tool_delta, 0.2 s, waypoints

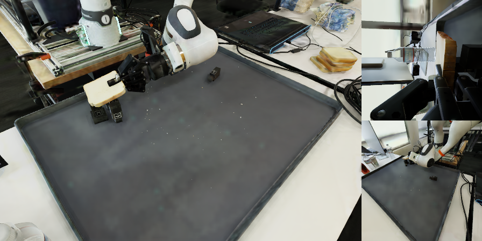R -186 378 508, -88 17 -45, 12 98 13, 12. Camera 466, 2 72 70, 100 -3 0

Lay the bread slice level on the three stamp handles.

R486502501504499507499
